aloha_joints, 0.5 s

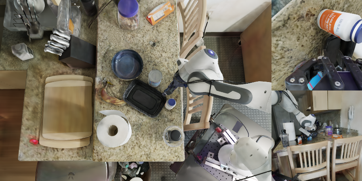R joints 76 -22 -89 -130 19 131 -27, 537 -30 75, 18 56 -81, -6 83 56, 25. Camera 502 263 1253, 14 -17 -98, -79 -61 -1
[1.328, -0.385, -1.552, -2.263, 0.336, 2.290, -0.474, 0.29]

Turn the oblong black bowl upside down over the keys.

[1.425, -0.396, -1.647, -2.247, 0.335, 2.347, -0.500, 0.29]
